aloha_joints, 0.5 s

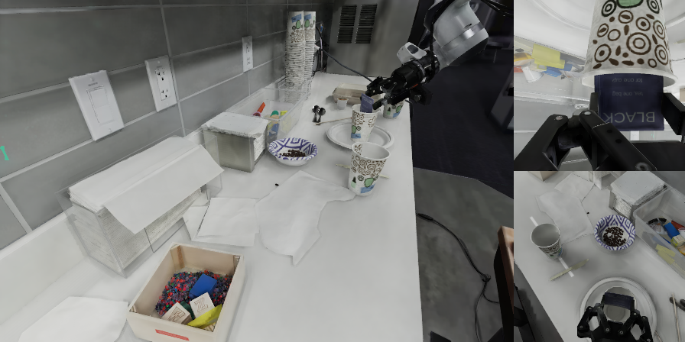R joints -59 31 6 -95 57 101 -130, 535 -383 140, 59 62 -52, -75 66 -6, 63. Camera 402 504 413, 45 -71 -54, -85 -53 -1
[-1.033, 0.543, 0.098, -1.658, 0.998, 1.760, -2.262, 0.72]

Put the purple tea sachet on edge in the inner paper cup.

[-1.033, 0.544, 0.095, -1.655, 0.998, 1.756, -2.262, 0.88]
